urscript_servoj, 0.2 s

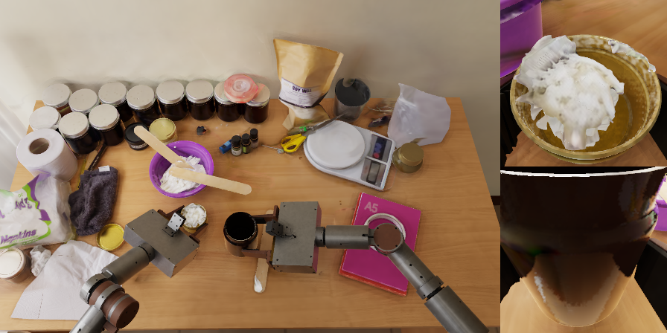R joints -87 79 69 -88 81 50 -75, 368 -2 86, 14 93 -33, 98 -17 -5, 71. L joints -69 -100 118 -110 11 35 7, 428 142 29, 68 -54 -50, -62 -78 -1, 64. Camera 36 5 989, 49 0 -87, -1 -100 0
servoj([-1.5112, 1.3815, 1.2041, -1.5417, 1.4074, 0.8803, -1.3098]) # right
rq_move(4) # right
servoj([-1.2045, -1.7536, 2.0594, -1.9236, 0.1920, 0.6026, 0.1276]) # left
rq_move(27) # left

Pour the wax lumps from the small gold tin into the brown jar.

servoj([-1.4404, 1.3723, 1.1923, -1.5221, 1.3689, 0.9572, -1.1572]) # right
rq_move(148) # right
servoj([-1.2315, -1.6741, 2.1166, -2.0346, 0.1350, 0.7221, 0.1503]) # left
rq_move(37) # left
